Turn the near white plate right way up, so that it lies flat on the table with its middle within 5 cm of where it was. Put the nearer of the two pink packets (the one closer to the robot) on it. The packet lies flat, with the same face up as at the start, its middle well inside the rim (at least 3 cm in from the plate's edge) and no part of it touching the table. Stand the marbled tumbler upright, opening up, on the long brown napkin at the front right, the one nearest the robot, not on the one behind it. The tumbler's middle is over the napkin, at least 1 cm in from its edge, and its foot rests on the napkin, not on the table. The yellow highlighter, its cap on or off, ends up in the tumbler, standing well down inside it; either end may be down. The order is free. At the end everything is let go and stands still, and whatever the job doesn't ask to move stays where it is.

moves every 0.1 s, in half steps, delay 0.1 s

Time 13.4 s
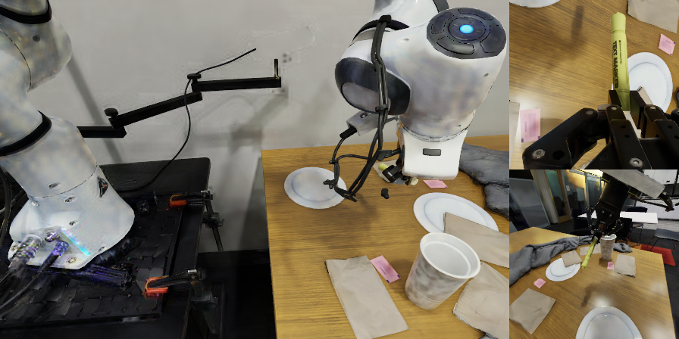C539 R576591353530590532580458542017e469461338

R495396378424430456490
R500418373418428457490
R503444373414428464490
R506460375411430469490
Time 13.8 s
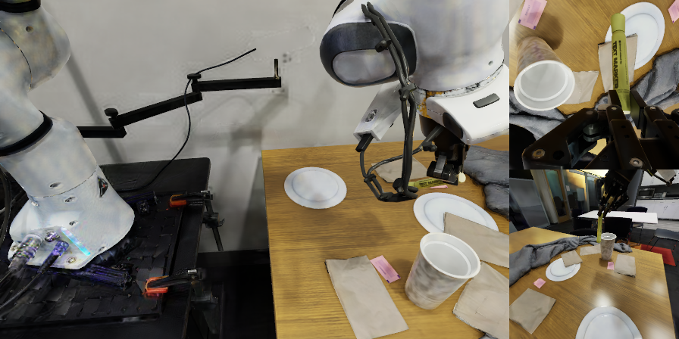C539 R580576332546588507550468580017e462454338

R503472399423440476490
R503480422435450484490
R500492458459466494490
R499500486478478498490
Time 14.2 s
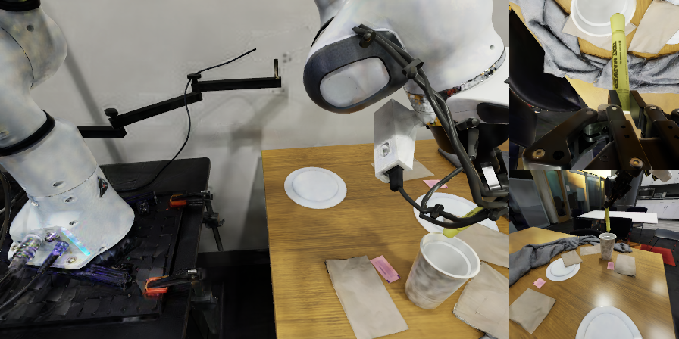C539 R581572316557581488526496597017e461454339

R499502502490488501490
R497504505496492502490
R496504507498494503490
R494504506498494503490
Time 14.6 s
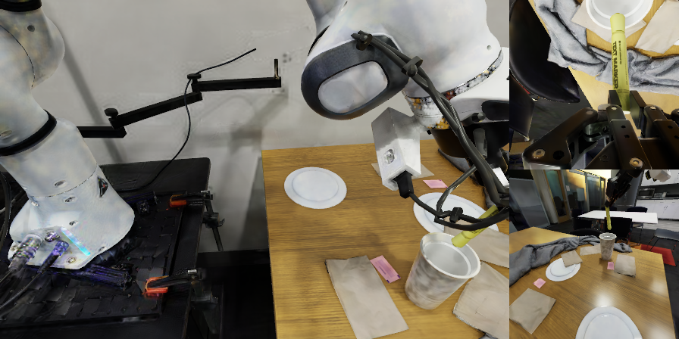C539 R582572316558580487522499597017e462454339

R495504504498494503490
R495504501
R496502500
hold
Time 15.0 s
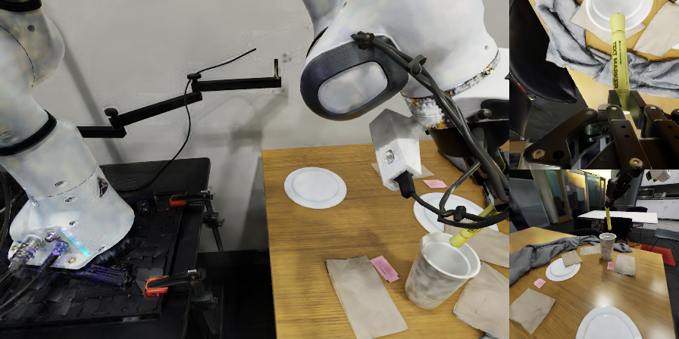C539 R582573316558581488520501598017e462454339

hold
hold
hold
R500500504
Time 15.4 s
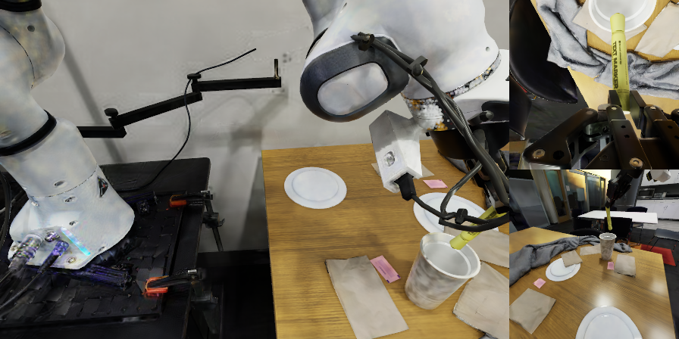C539 R581573316558581487520501598017e462454339

R500498504
hold
hold
R500496500
